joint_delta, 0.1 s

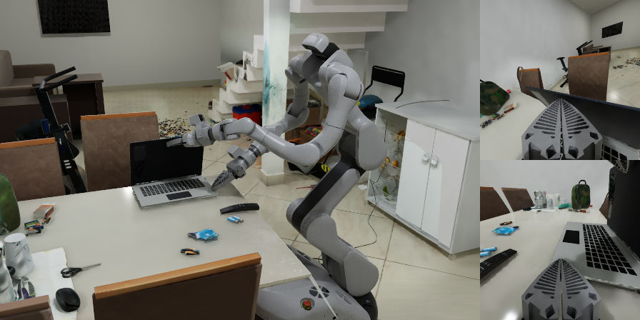R joints -79 -33 -23 -131 26 -27 -24, 455 -85 35, 84 24 -50, 27 -96 0, 0. L joints 30 5 35 -105 6 42 -25, 625 -197 226, 62 -70 -34, -78 -58 -24, 0. Camera 972 1692 843, -32 -88 -34, -94 34 0

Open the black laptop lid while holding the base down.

R499500500499502496499500 L507448519540508468552500
